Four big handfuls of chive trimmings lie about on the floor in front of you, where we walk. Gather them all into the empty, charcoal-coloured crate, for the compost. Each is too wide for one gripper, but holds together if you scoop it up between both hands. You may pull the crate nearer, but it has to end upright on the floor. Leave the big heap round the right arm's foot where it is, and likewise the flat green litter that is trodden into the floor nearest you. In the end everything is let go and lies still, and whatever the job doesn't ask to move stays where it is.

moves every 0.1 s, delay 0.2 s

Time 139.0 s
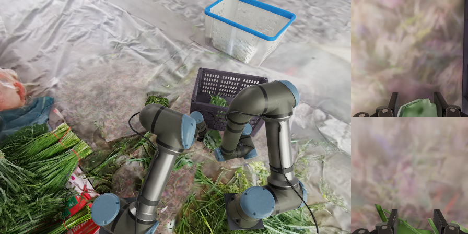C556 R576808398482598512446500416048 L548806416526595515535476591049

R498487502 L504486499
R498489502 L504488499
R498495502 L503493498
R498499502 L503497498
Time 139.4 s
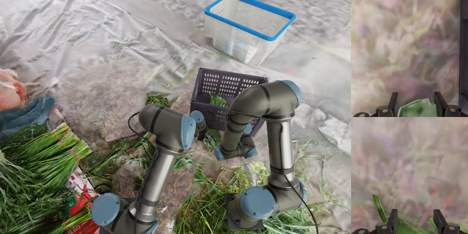C556 R576805398482598511445500416048 L548803416526595515535476591049

R498499502 L503498498
R498499502 L503498498
R498499502 L503498498
R498499502 L503498498
R498499502 L503498499
R498499502 L503498499
R497497501 L503496497
R497496500 L503495496500499500500
R497493498 L503492494
R497492498 L503491494500498500500
R496491498 L502490493
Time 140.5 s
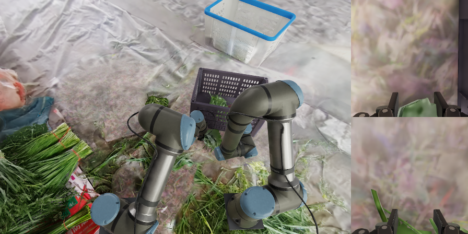C556 R576804397482598511445499416048 L548802415525596516533476591049

R496492498 L502491494500498499500
R496493498 L503492494
R497494498 L504492495500498499500
R497496500 L504494496
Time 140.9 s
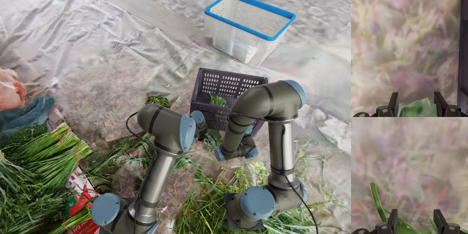C556 R575802395482598511445500416049 L548800413525596516531476592049

R497497501 L504496498
R497498502 L503497499
R497498502 L504497499
R497498502 L504497499
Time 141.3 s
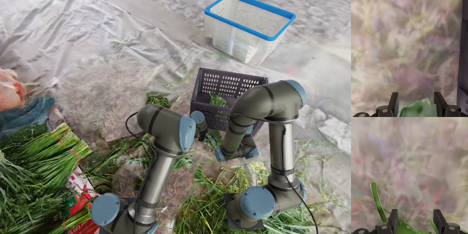C556 R575801395482598511445499416049 L548799412524596516530477592049

R497498502 L504497499
R498498503 L504497499
R498498503 L504497499
R498494503 L503493499
R497490502501502501500 L503489498
R497484502 L503483498
R497481501 L503481498
R499474501501499500500 L504474496
R500469500501498500500 L505469495500499500500
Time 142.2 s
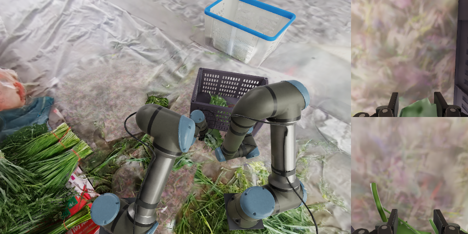C556 R575797395482598512444499417049 L548795412524596517530476592049

R504457498501495500500 L507456490500497500500
R506449495501493500500 L508448486500494499500
R508441493501492501500 L510440481501493499500
R508440492501492501500 L510439480501492499500
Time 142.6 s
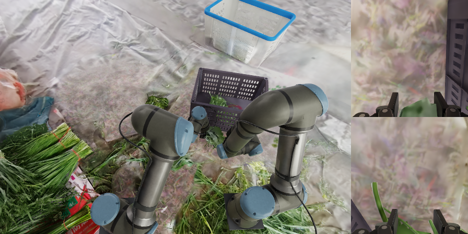C556 R577783393482598511448500415049 L549781410523596517526476594049

R509438492500491501500 L511437480501492499500
R509437493501491501500 L511437480500492499500
R510437496501491501500 L512437484500492499500
R510436499501491501500 L513436487500492499500
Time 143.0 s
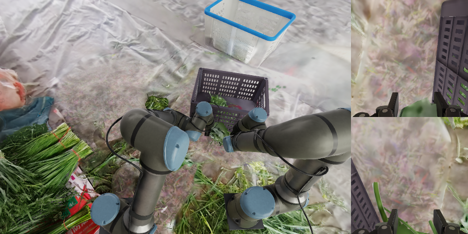C556 R581762390481598509457500410049 L551760403522595521516476596049

R511438511501492500500 L515437500501493499500
R513440519501493500500 L517439509501494499500
R514447532501495501500 L519445525501496499500
R514452538501496501500 L520450532
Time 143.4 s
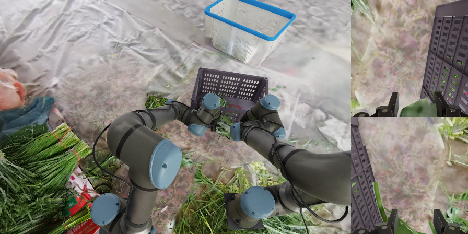C556 R586740392481598508465501406049 L555738403519595523506475597049

R513459546 L520457542500499500500
R513462549 L520462544
R513464552 L520464547
R513464551500499500500 L520465547
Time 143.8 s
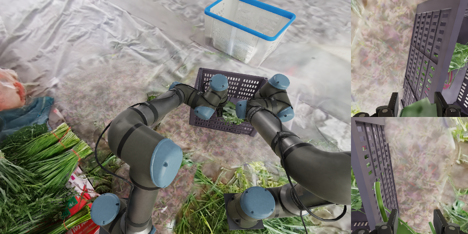C556 R592724407481598508468501405049 L561722417518595524504475597049

R513465551 L521466547500500499500
R513465551 L521465547
R511470545 L519469541
R509474539500498501500 L517473535500500500500
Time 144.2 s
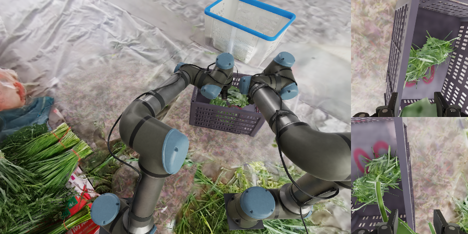C556 R598711426482598507469501405049 L567709436518595525503474597049

R504485522 L512485518
R499493510 L507494506
R496500500 L504500496
R496499500 L504499497
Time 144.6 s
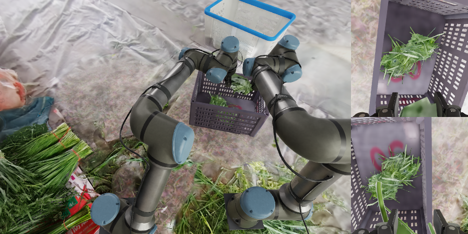C556 R601705436482598507470501405049 L570703445517595525502474597049

R496499500 L504498497
R496499501 L504498497
R496499501 L504498497
R496499501 L504498497
R496499502500504501500 L505498498500498499500
R496499504500508501500 L506498500500496499500
R496501506501507501500 L507500502500496499500
R498502507 L507502503
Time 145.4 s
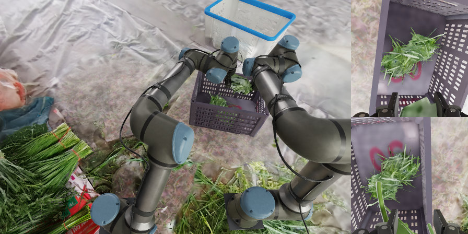C556 R601705436481598507465501406049 L570703446517595525500474597049

R498505507500499500500 L507505502
R498507507 L507507502499501499500
R498508507499500500500 L507508503
R498508507 L507507503499502498500
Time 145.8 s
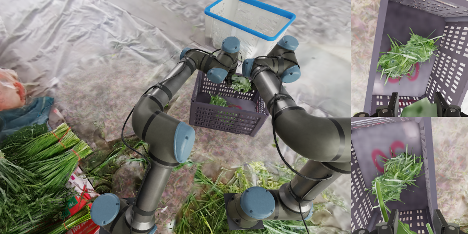C556 R601706438482598508463501407048 L571705448516595525498475597049

R498508507499500500500 L507508503
R498508507 L507508502499502498500
R498506506 L507507501
R498506506500500500500 L507505502
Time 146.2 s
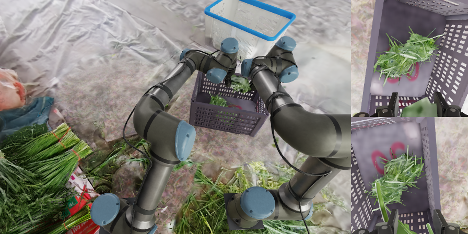C556 R602709440483598507462500407048 L571708450517595524499476597049

R499506506 L507506502499501499500
R499507507499500500500 L508508503
R499507508 L507507503498501499500
R499508508499500500500 L507507503
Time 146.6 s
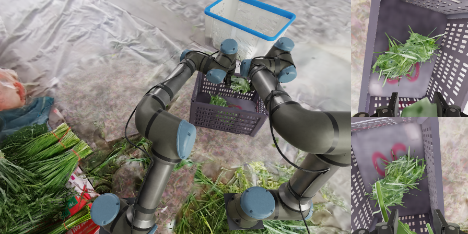C556 R602712442484598507462500408048 L572711452518596523499476597049

R498508507 L507507503
R499508507499500500500 L508507503
R498507507 L508506503499501498500
R499507507 L508507503
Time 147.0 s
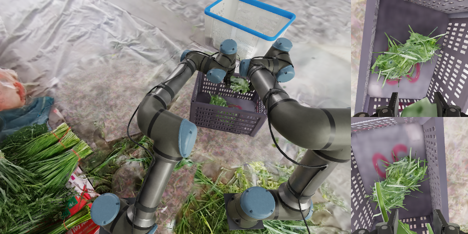C556 R603715444484599505462499408048 L573714454518596522499478597049

R498507507500500500500 L508507503
R499507508 L507507503499502499500
R498508508499500500500 L507507504
R498508508 L507507503
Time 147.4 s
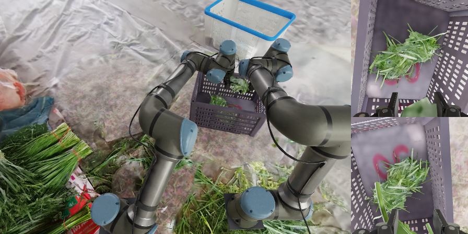C556 R604718446485599505461498408048 L574717456519596521499478598049

R499508507499500500500 L508508503499501498500
R499508507 L508507503
R499507507500500500500 L508506503
R498507507 L507505502
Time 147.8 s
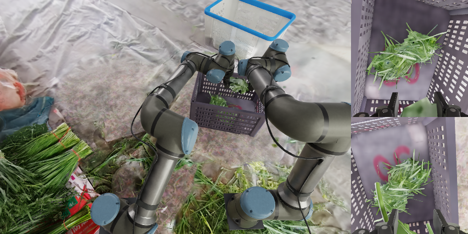C556 R604721448486599503461497408048 L574720458519596520500480598049

R498506506499500500500 L507505501499501499500
R498506506 L507505501
R498505505 L507504500
R498505504 L507503500
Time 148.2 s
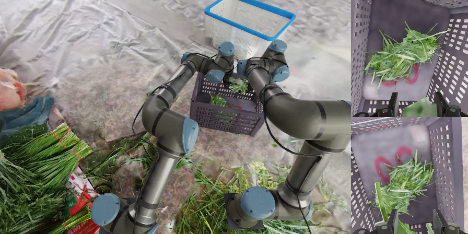C556 R605723450486599502461497408048 L575723460520596519500480598049

R498504504 L507503499
R498504504500500500500 L507503499499501498500
R498503504 L506503499
R497503504 L506502499
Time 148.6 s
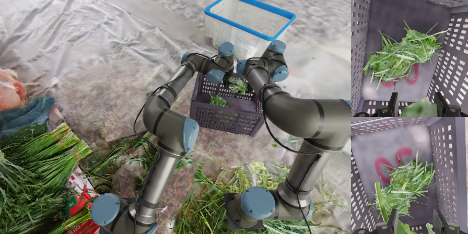C556 R605725451486599502460496408048 L575724461520596519500480598049

R497503504 L505501499
R497503503 L506501499
R497502503 L506501499
R497502503 L506500499
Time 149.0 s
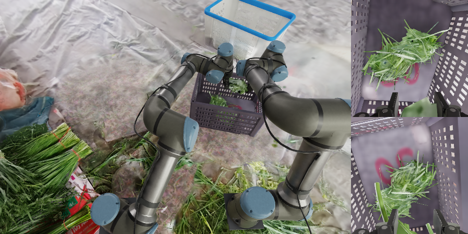C556 R605726451487599502460496408048 L575726462520596519500481598049

R497503503499500500500 L505501498
R497502503 L505501498
R497502503 L506501498
R497503502 L506501498499501499500
